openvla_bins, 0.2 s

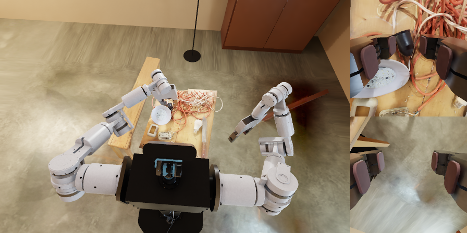R 420 131 1261, -2 46 89, 89 -40 23, 101. L -36 -94 1459, 14 31 94, 99 -3 -14, 59. Camera 1273, 1 -50 -86

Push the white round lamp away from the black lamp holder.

126 127 129 129 120 114 255 128 129 127 128 128 128 152
